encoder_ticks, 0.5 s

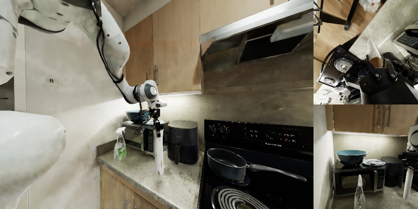R joints 36 2 -43 -129 -8 134 58, 539 -86 290, 6 -13 -99, 85 52 -2, 47. Camera 10 -298 483, 92 38 0, 38 -92 -2
2460,2069,1558,584,1959,3578,2709,47

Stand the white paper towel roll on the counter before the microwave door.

2491,2076,1604,580,1981,3603,2630,47
